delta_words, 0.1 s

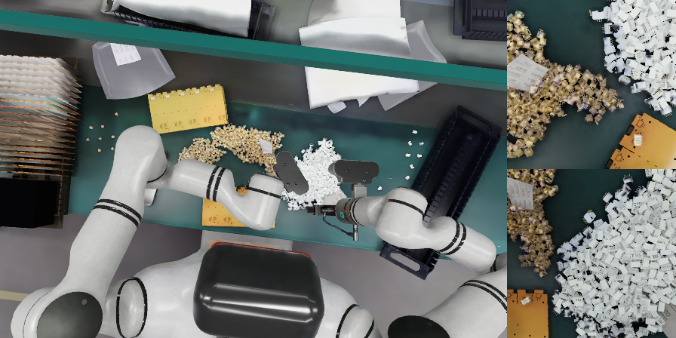R 180 825 -64, -20 98 -6, 98 20 -2, 46. L 13 846 -35, -2 100 -5, 49 -3 -87, 4. Camera 893, 0 100 5, 100 0 0

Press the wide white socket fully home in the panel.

R right 0 tipaway 0 open 1 L right 24 away 7 tipaway 1 cw 1 tipright 1 close 4
